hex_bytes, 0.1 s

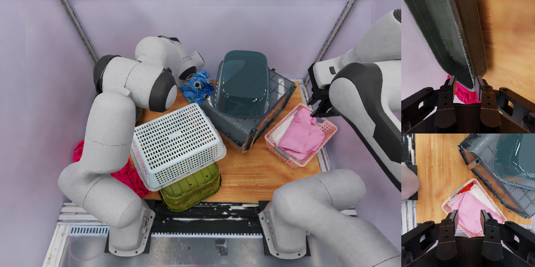R 346 549 412, -5 98 17, -6 -17 98, 34. L -269 845 684, -79 51 -34, 60 75 -28, 30. Camera 953, -1 86 50, 100 1 0

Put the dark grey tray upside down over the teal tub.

8008008008008008009A086C81E80A89780375CA4F
